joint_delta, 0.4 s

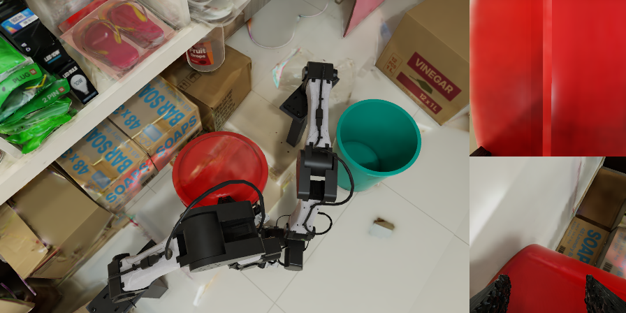R joints 125 185 110 -9 67 -24, -108 62 63, 74 55 -38, 11 47 88, 55. L joints -125 135 50 -15 -79 -9, -16 55 286, 82 -53 -20, -15 13 -98, 43. Camera -217 237 1163, 27 -31 -91, -75 -66 0

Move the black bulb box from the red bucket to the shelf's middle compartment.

R500500500500500500499 L501496497517500510493
